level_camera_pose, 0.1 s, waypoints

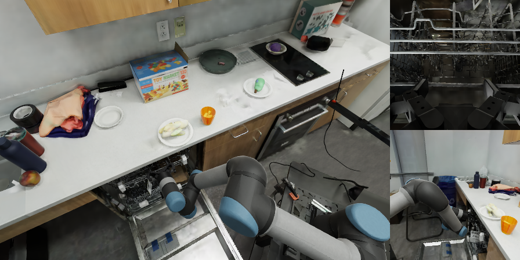R -197 946 472, -42 41 81, -89 0 -46, 85. Camera 810, 0 80 60, 100 0 0
R451737368458541581411500454085

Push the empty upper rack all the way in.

R450737372458541581411500454085
